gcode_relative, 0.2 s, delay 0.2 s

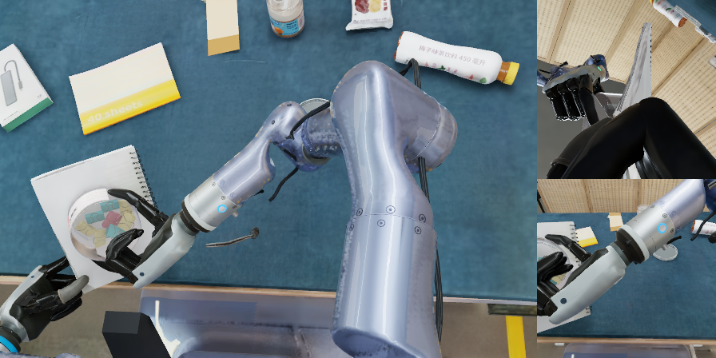R 231 137 197, 47 88 -11, -77 35 -53, 95, tips -18 76 134, -25 155 140, -29 81 83, -46 75 77, -61 73 66. L 182 199 102, 53 -80 29, 79 33 -52, 22, tips 12 95 113, 33 115 141, 31 75 86, 43 76 68, 56 77 54. Camera 24 -208 847, 39 16 -91, 8 -99 -14

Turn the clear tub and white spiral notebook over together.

T1 G91 G1 X1.2 Y0.4 Z11.9 A5.3 B-5.8 C0.9 S76.0
T2 G91 G1 X9.1 Y8.1 Z15.1 A5.4 B-6.1 C0.8 S0.0
